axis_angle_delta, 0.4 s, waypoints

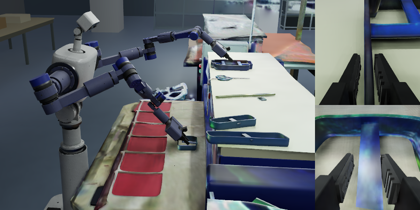R 626 8 97, 71 -1 -71, -1 -100 -1, 25. L 881 477 458, 77 -1 -64, -1 -100 0, 13. Base. Head -3 48. Camera 649 -1865 993, -9 93 -34, 99 10 0

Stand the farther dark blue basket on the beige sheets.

right rotation: -0.14 0.28 -0.95 0.4; gripper: 4.0
left position: 0.0 -0.2 0.0; rotation: -0.02 0.70 0.72 0.5; gripper: 2.8
base: 0.0 0.0 0.1
head: 0.1 -0.1
